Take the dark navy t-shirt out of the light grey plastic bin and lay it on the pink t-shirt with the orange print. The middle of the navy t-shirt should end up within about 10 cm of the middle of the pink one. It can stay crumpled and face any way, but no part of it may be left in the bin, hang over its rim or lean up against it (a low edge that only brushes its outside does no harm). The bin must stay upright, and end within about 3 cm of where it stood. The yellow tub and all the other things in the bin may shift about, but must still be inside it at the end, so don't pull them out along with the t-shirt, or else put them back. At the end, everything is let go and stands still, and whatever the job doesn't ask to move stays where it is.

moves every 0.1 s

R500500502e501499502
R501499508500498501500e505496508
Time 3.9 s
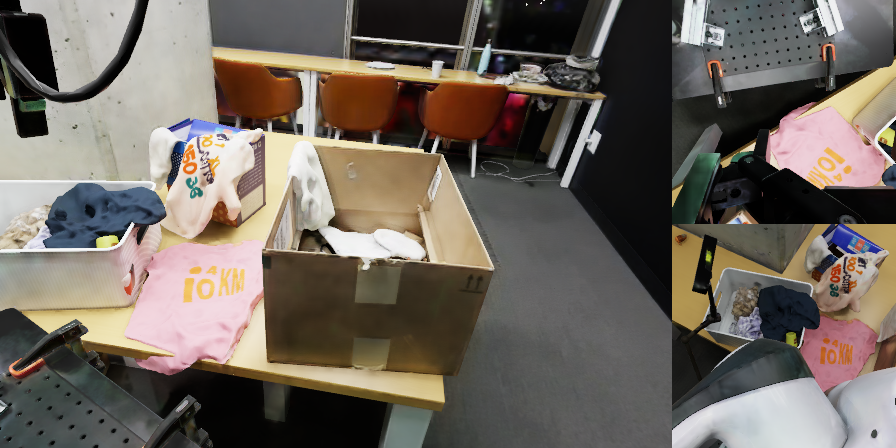C532 R424536343484599500423487562089e367461245

R502499517500497503500e511492518
R504498530501494505500e519487530
R506497545502492507500e527483545
R509499559502490509500e536481559
R511503570502489511500e543482572
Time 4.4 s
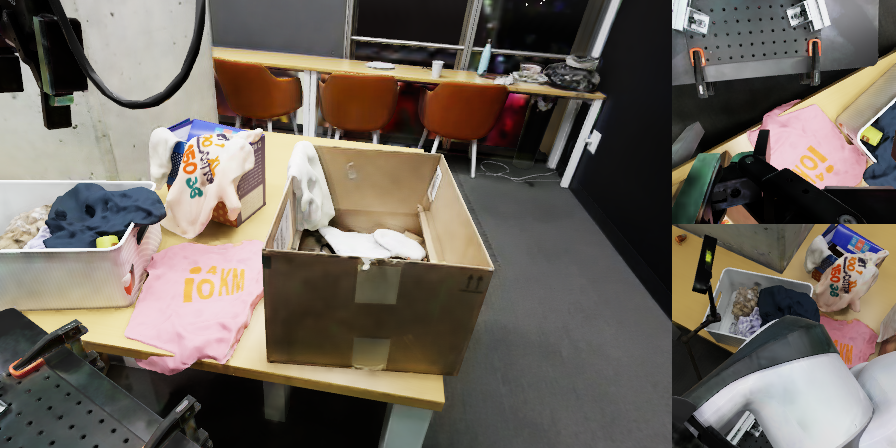C532 R425536353477597501420481556089e373458254

R512510580502487513500e550485584
R512517588503486515500e555492592
R512526594503485516500e559501599
R512534598504485516500e561512602
R510543600506485517500e561524604
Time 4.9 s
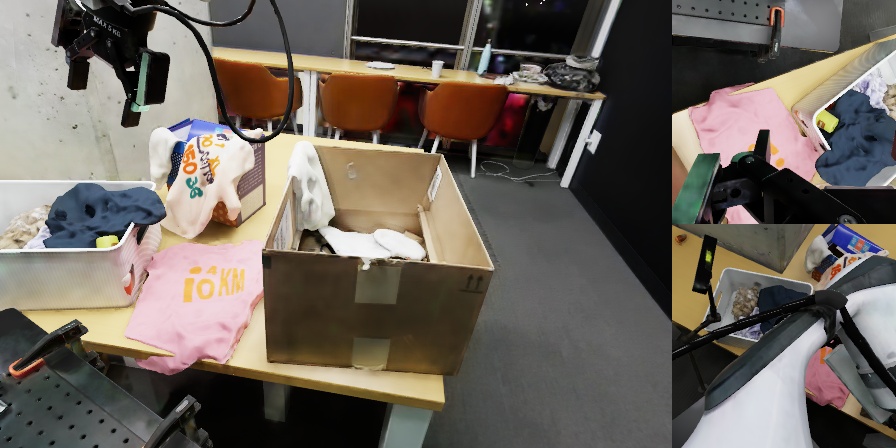C532 R427545381460592500417464542089e390457282

R508551600507485517500e560535602
R506558597508486518500e557547598
R503564593509487518500e554557593
R499568588510488517500e549565586
R496570581511489517500e543571577
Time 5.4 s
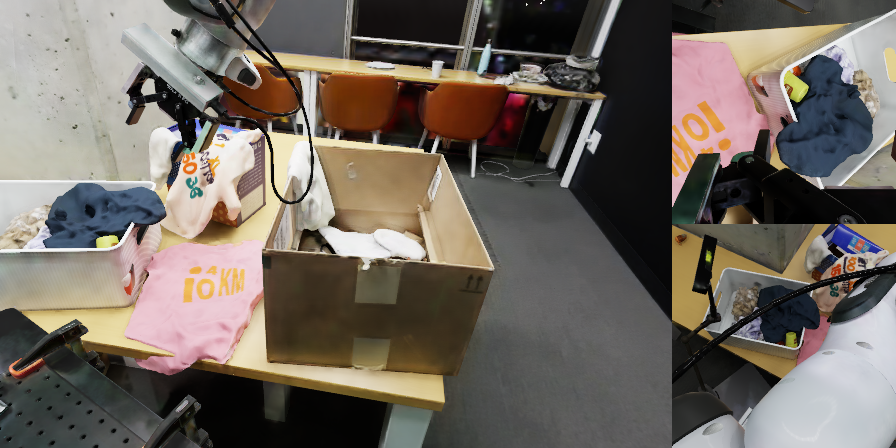C532 R426569411441581501422443524089e408471313

R494569573511491516500e537574568
R493566565511492515500e532574558
R493560556510494513500e526571549
R493552548510495511500e521566539
R493542539509496510500e516558530
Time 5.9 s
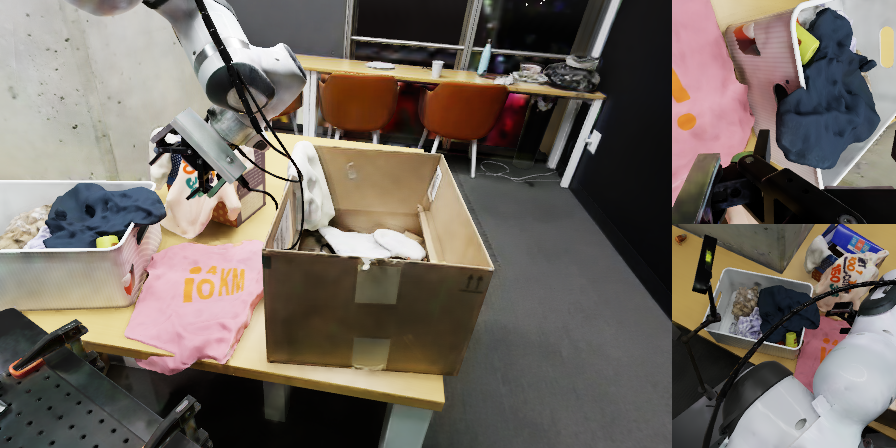C532 R421595429428569504432428512089e419494332

R495531531507497508500e511547522
R498518524506498506500e508534515
R500505517504498504500e505522509
R500496512503498502500
R500491509502498502500
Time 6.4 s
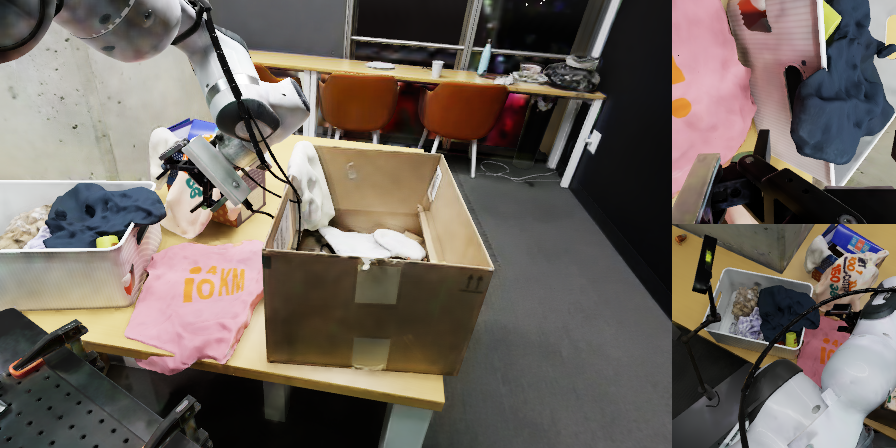C532 R421603435425566506435425508089e421504337

R500491506502499502500
R500492505
R499494504
R500496503
R500498502
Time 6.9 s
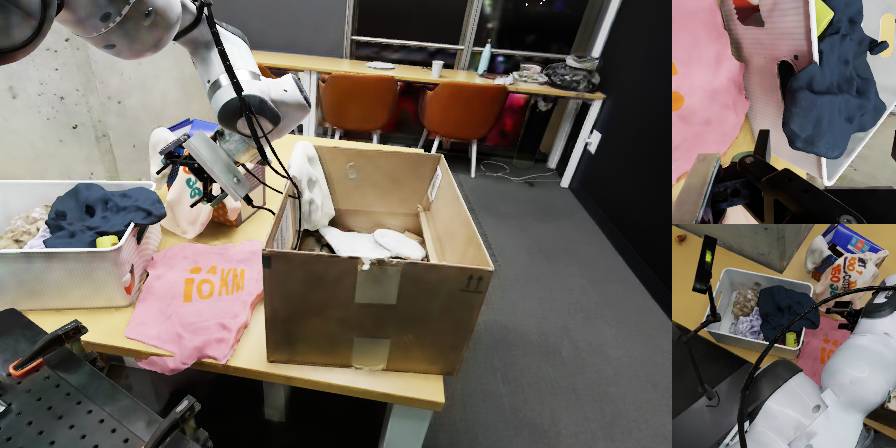C532 R420601436424565506436424506089e421504337

hold
hold
hold
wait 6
R492507499
R484514499
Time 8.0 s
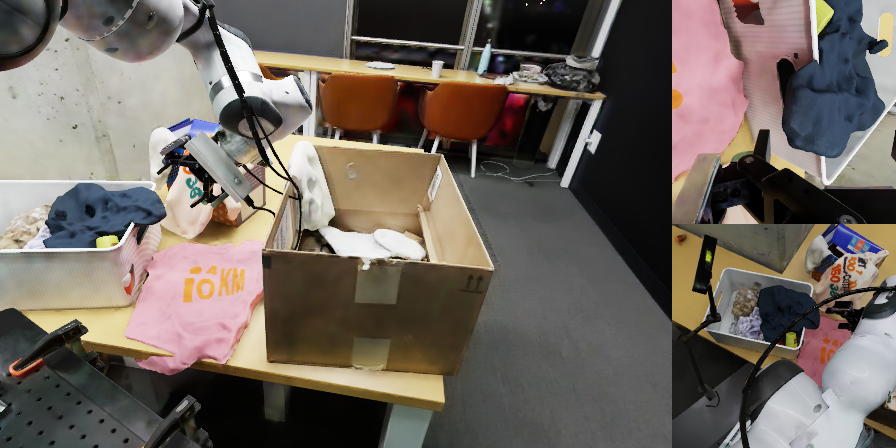C532 R420602436423564506436423506089e421505337

R473524499
R465533500
R472529501
R473528501
R474525501
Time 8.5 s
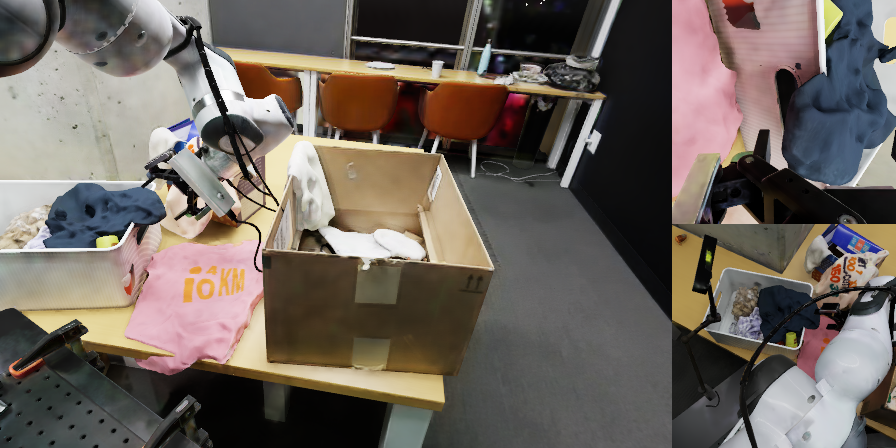C532 R410610436422563505437422506089e419507340

R476523501501502498500
R476522501501502498500
R480519501501501497500
R484516501501501497500
R488508501501502498460
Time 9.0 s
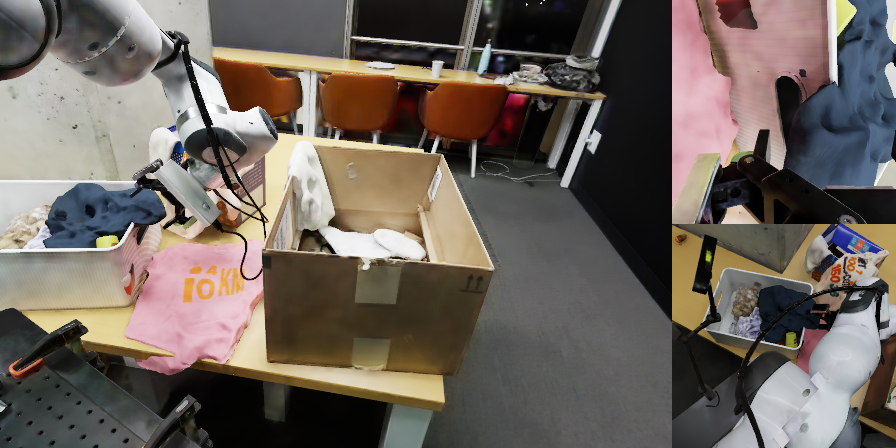C532 R403616437423563504437422505087e416508341

R490502501501502498460
R491498501501502498460
R491496500501502498460
R489493500501502498460
R488492498500501497460
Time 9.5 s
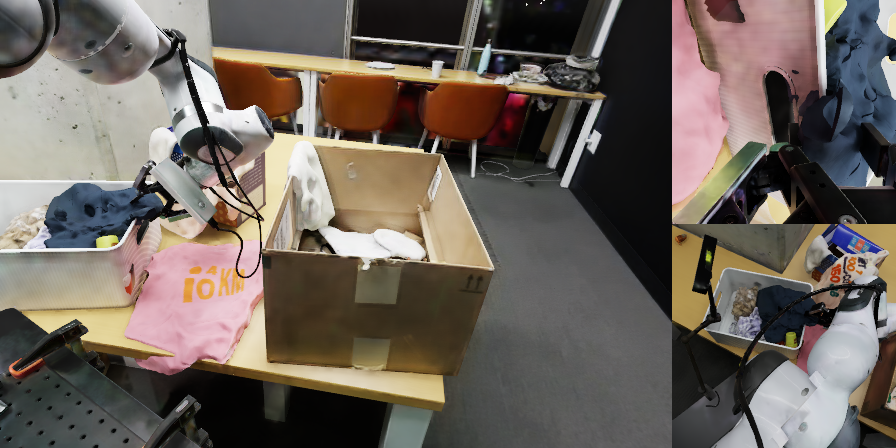C532 R401614438422562505438422505044e416507341

R488493497500501497460
R487493496499502497460
R485493493498502491467
R484492491498502486471
R480484490497502481473
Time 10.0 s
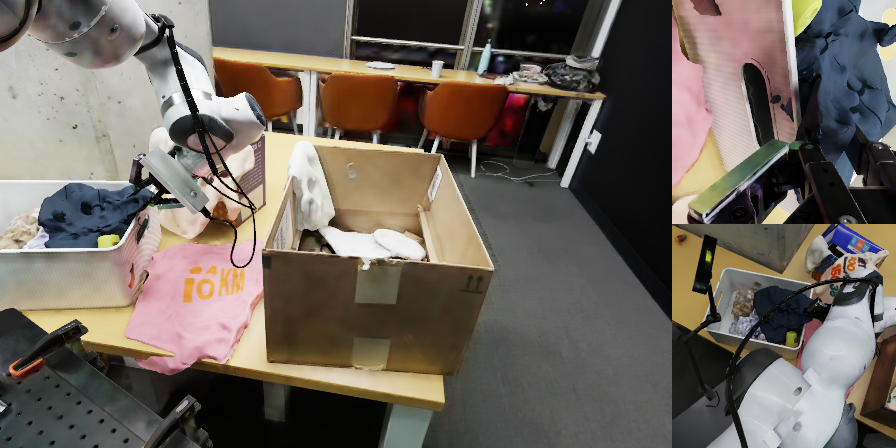C532 R398610440424565507435424504026e413502340

R477476487496501478474
R475463483496501476475
R474453481496502476476
R478442479497502477478
R483436478497502477478
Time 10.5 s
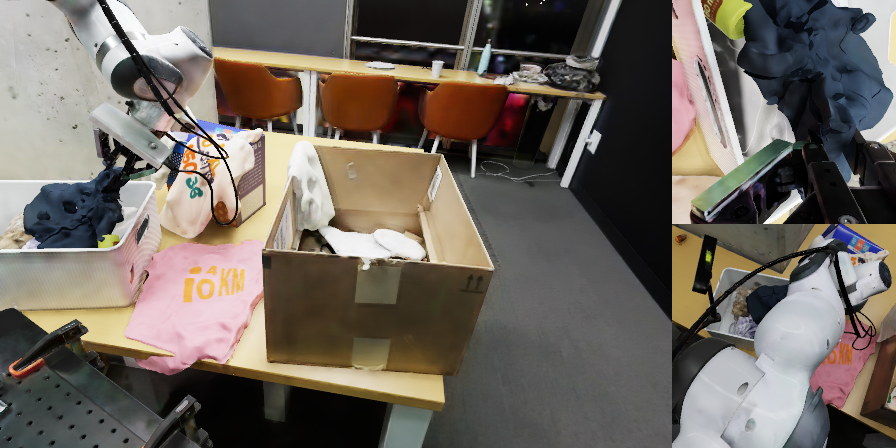C532 R387595440441581504420441505022e400486334

R492432479498503477478
R499431482499503477490
R503431484499503478490
R505432486499503478490
R505437485498503479490
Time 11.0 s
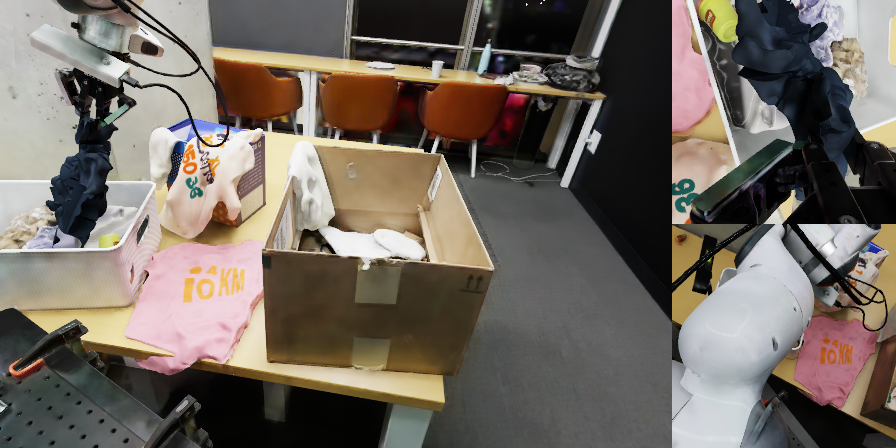C532 R385569438463593503408462506022e391473323

R505441487498503479490
R505449490498502480490
R504456493498502480490
R504467495498502485490
R503476497499502490490
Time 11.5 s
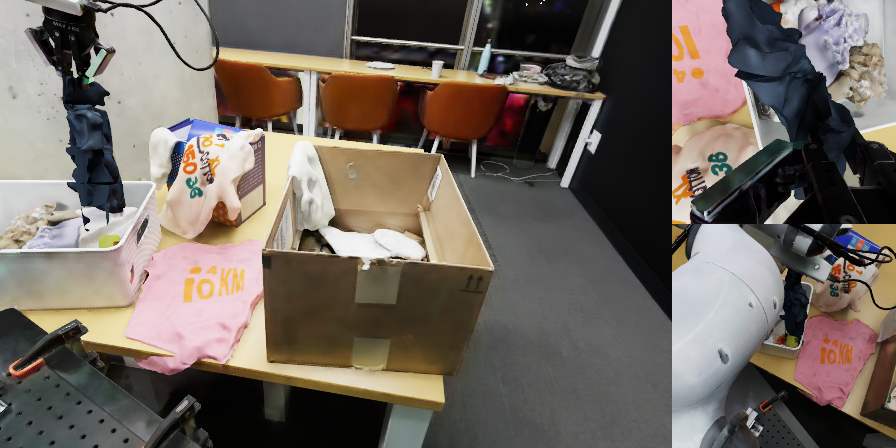C532 R385552436482598501402482506022e387468317

R504486498500502494490
R506492498500502495490
R505495497500502496490
R504495497500502496490
R502495497500502496490
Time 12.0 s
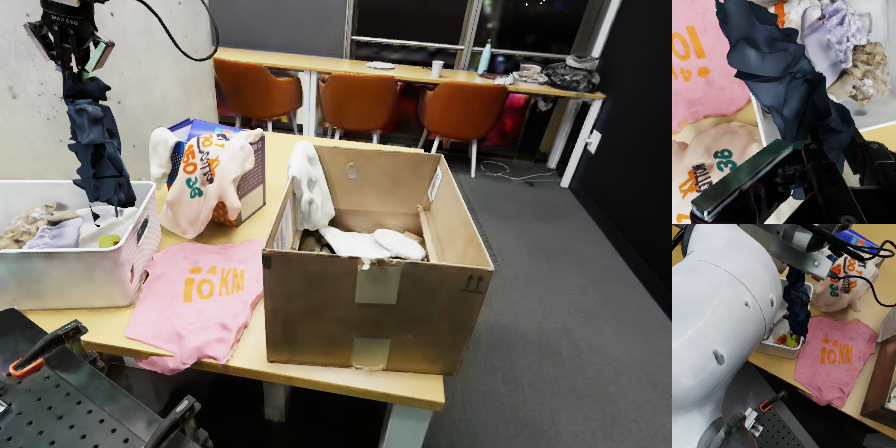C532 R386551436484599501402484507022e386468316

R502495497500502496490
R500495497500501497490
R500495498
R500497498
R501499498
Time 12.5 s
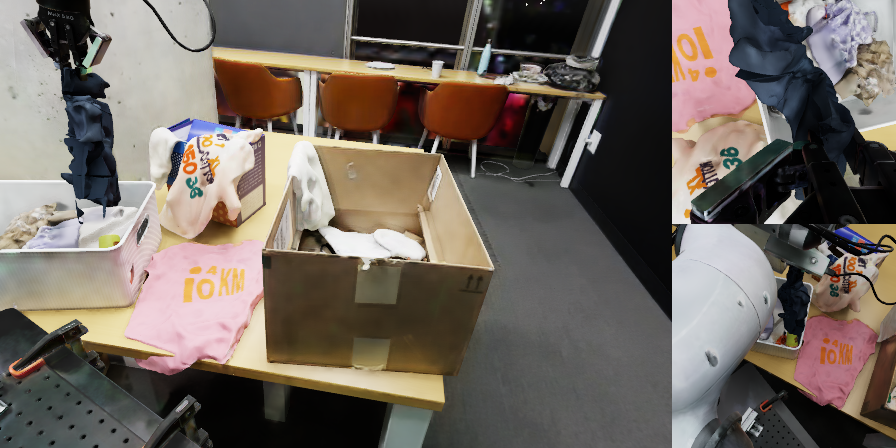C532 R386549435487599501401487508022e386467316

R501501498
R501502499
R500502499
R499502499
R499502499
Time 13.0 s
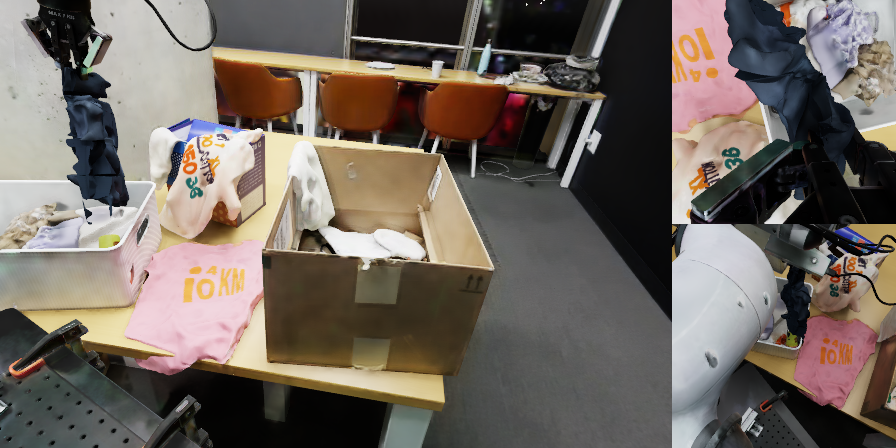C532 R387549435487599501401487509022e386467315

hold
hold
hold
hold
hold
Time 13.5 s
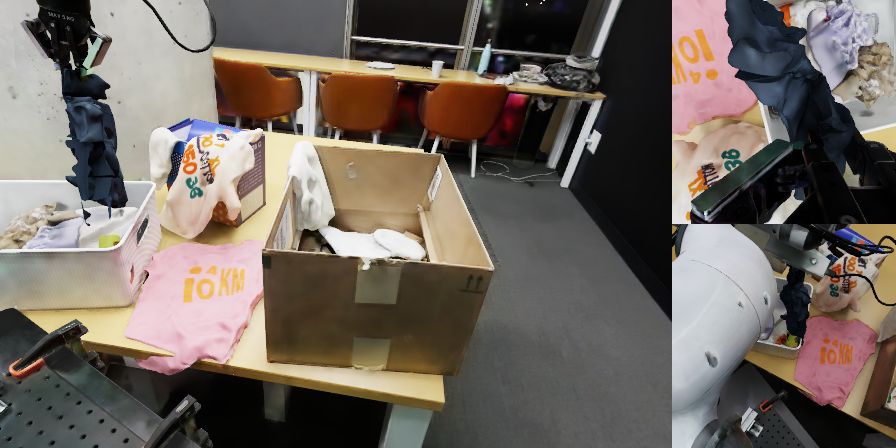C532 R386549435487599501401487509022e386467315

hold
R510500495500507500490
R521501490499514499490
R533501483499519499490
R541501479500521499490
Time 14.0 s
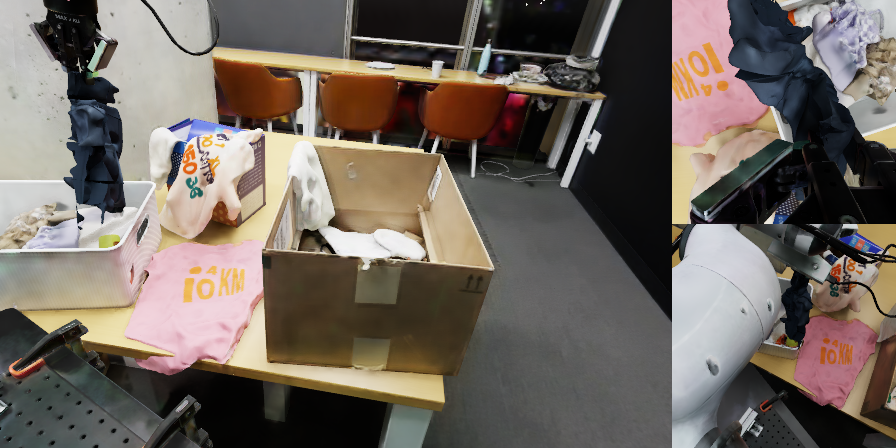C532 R392550432487599500403488521022e386466314

R534501482501517499490
R535501481501516499490
R535502481501516499490
R538503480501517498490
R541503479501517498490
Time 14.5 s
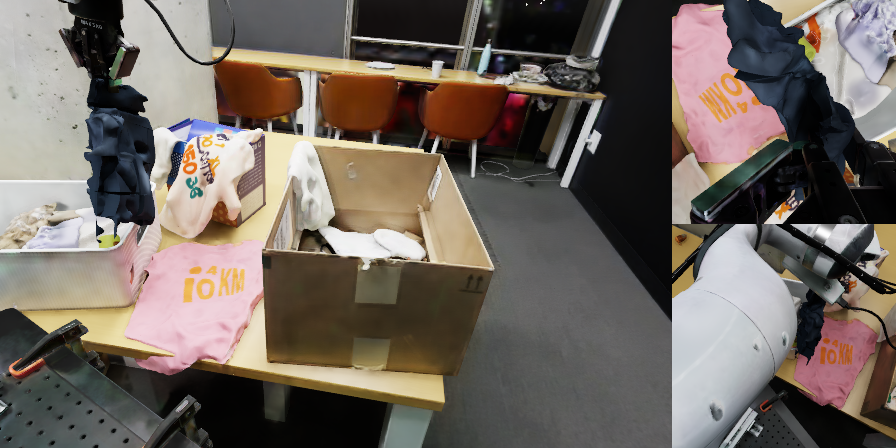C532 R406551424489599501409489540022e389463307

R542503478501517498490
R543502478501517498490
R530501485502512499490
R530502485502512499490
R531504484501513498490
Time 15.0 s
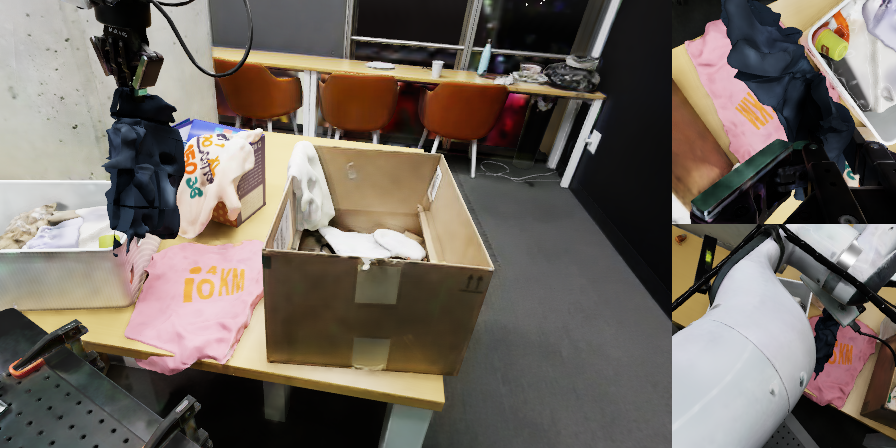C532 R420552416490599502417491555022e391461302

R537506482501515498490
R529504487501512498490
R529509487501512498490
R530514487501514498490
R534519485501515498490
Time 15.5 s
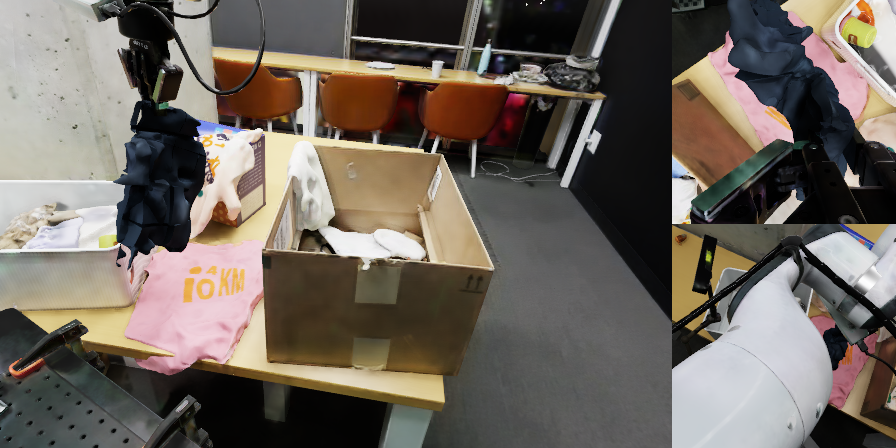C532 R431555409492600502427492567022e393460300

R533528485501516498490
R531534486501517498490
R526538488501517498490
R519543493500517498490
R514547497500517498490
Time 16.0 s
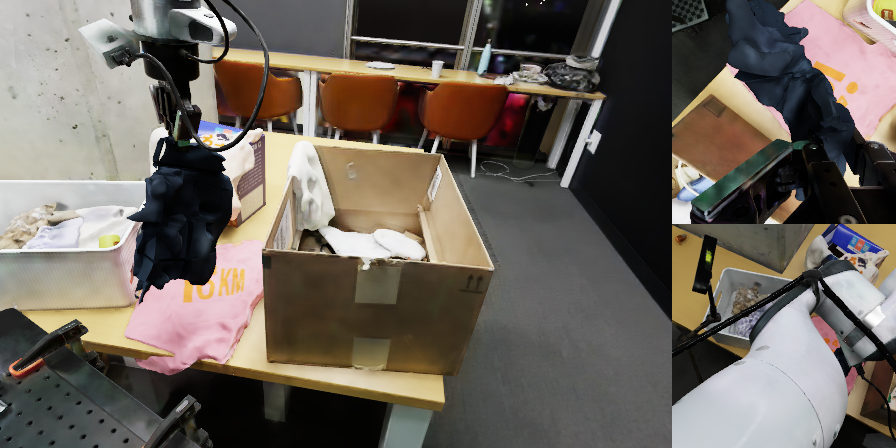C532 R441568403493600502441494581022e394461300

R510551501500517498490
R508552504500517498490
R507553507500517498490
R506552509501518498490
R504537510501513499490
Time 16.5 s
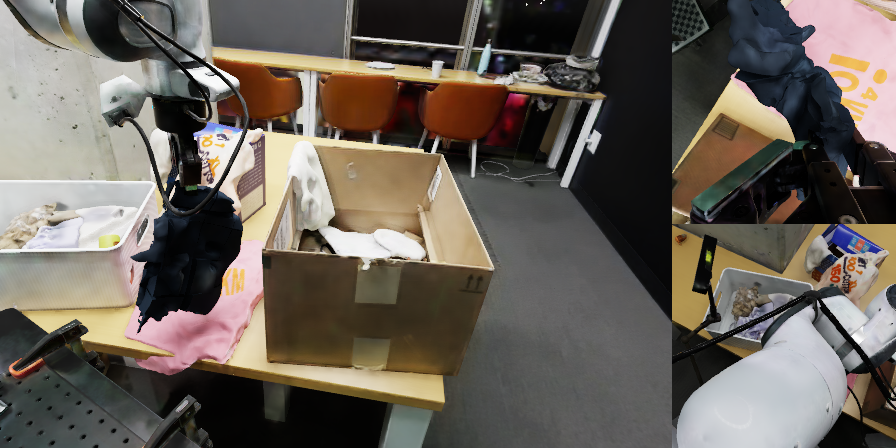C532 R443586401497600501458497591022e396464307

R502537514501513499490
R501537520502514500490
R501543524502517500490
R501546530501517499490
R501547537500518499490
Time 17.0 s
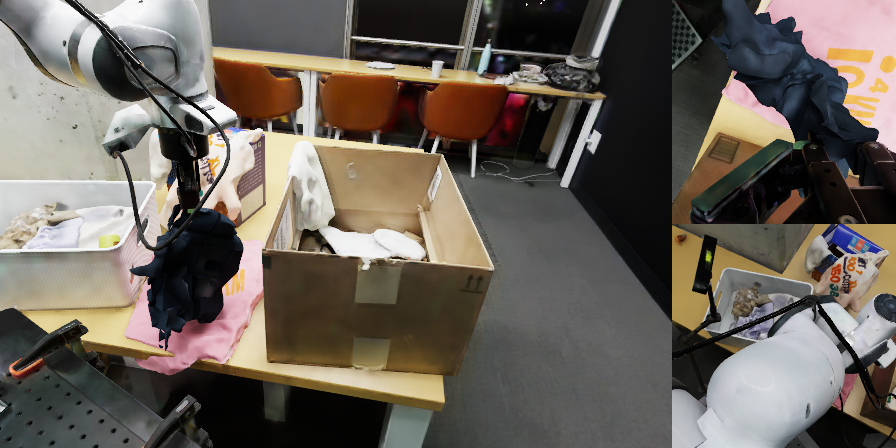C532 R442598405498600502473498596022e396468315

R502551542500518499490
R503552546500518499490
R503550549500518499490
R503546552500518498490
R503534542500513499490
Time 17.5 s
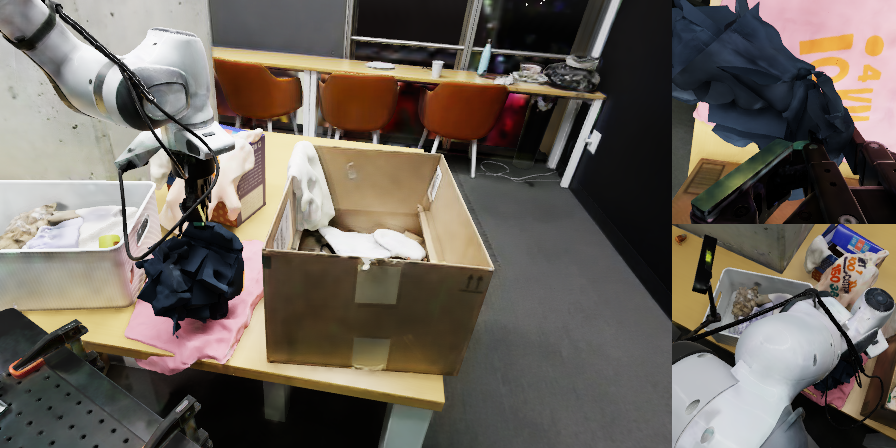C532 R441611417500600501493499600022e396479329

R502535541501508500490
R501539539500505501490
R500547540499504501490
R499544530498503502490
R496549531498503502490
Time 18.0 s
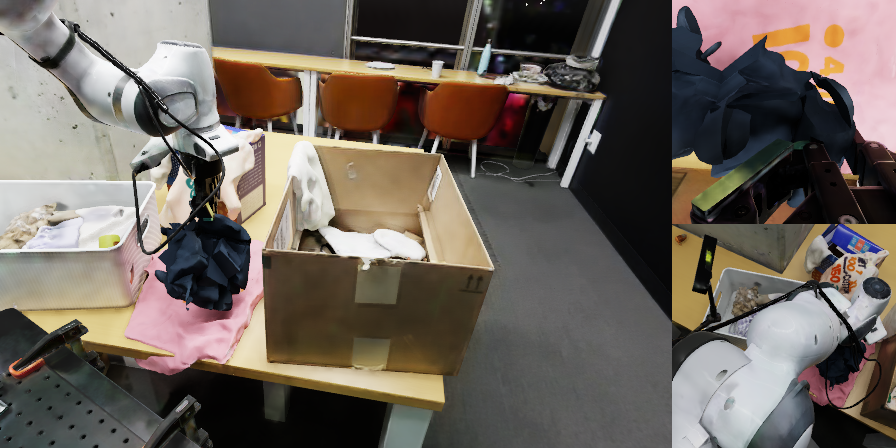C532 R441617430502600504497496600021e396488337

R496551531497503503490
R497547528497502503490
R498546531498502502490
R499543534499502502490
R499540532499502503490
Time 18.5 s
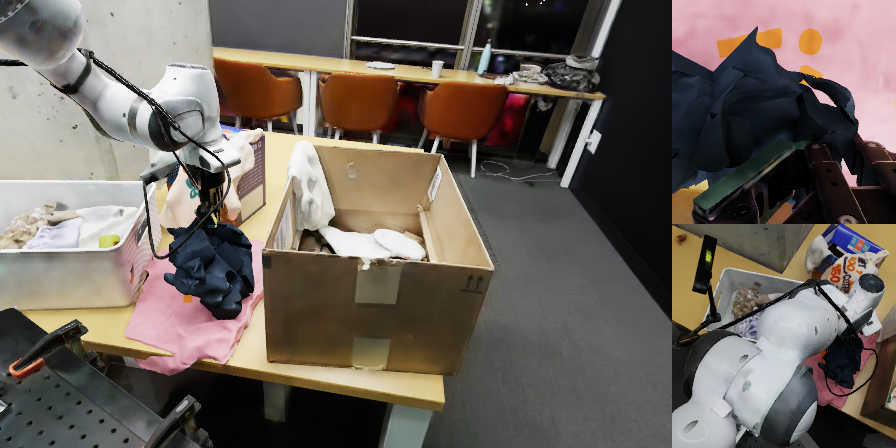C532 R440627440503600502497498600019e396500345

R499540529499502503490
R500534524499502503490
R500526520499503503490
R500518515500503504531
R500512511500503504531
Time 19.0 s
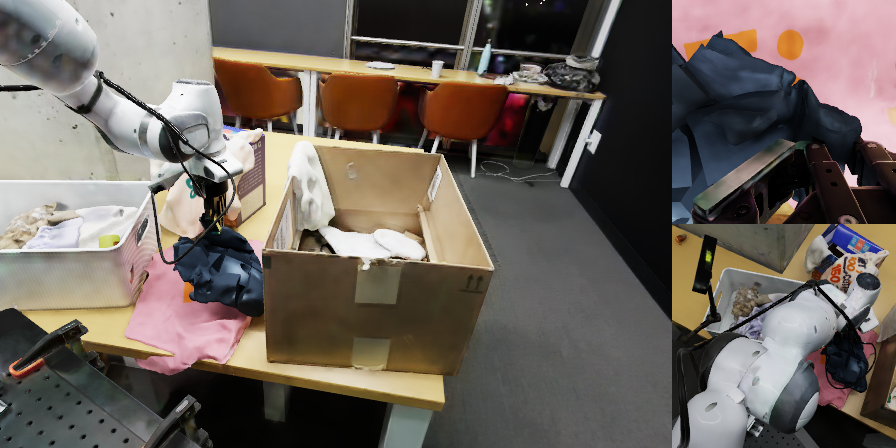C532 R440635445503600501497499600024e397510349

R500509508500503504530
R499508506500502504522
R498509505500502504513
R498510504500502504500
R498510503500502503500
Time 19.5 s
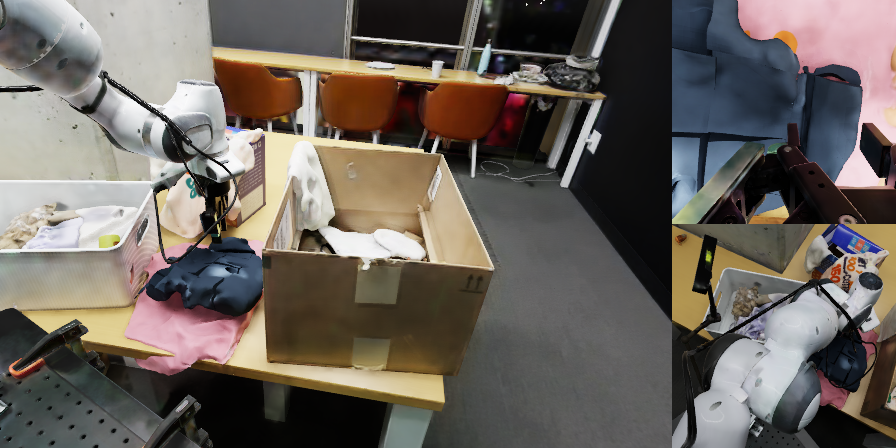C532 R440636446501600501498499600050e398512349

R499507503
R500504502
R499500502
R499498501
R499497500
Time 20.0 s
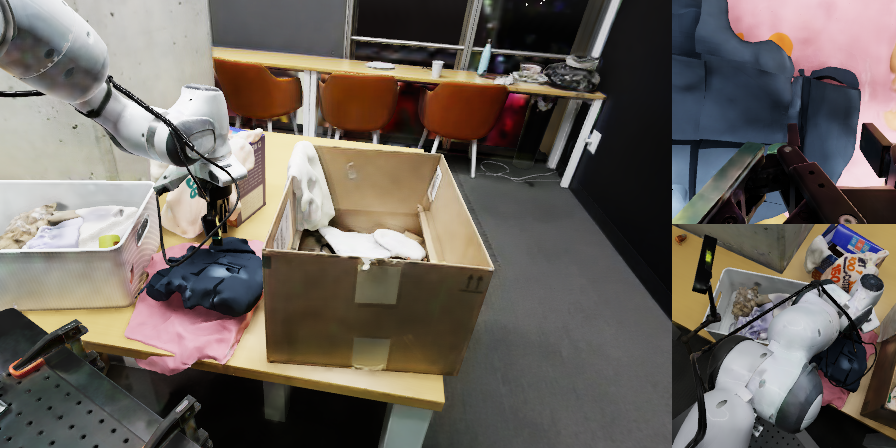C532 R440638447500600502499498600050e399514350

R500498499
R500488497500500500510
R500477496499500500510
R500459494499500500517
R500443491499500500509
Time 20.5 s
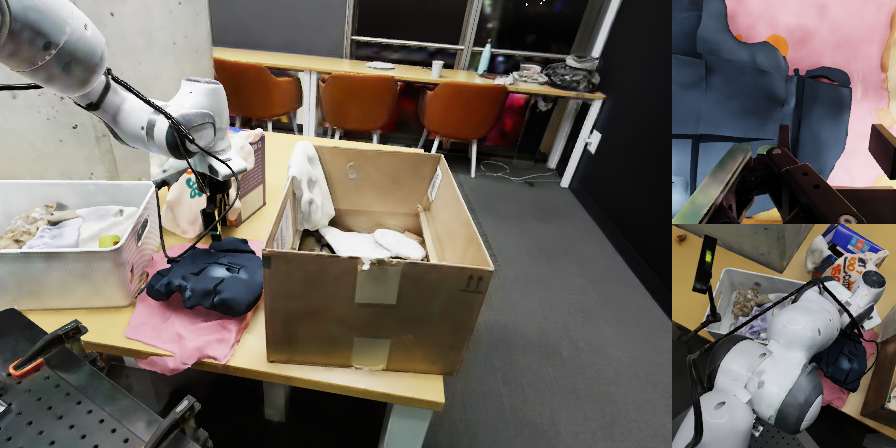C532 R440633449499600502499498600066e399512349

R501432488499500499517
R500427483499500499509
R499435479498500499517
R498445477498499498509
R499463477498499498508
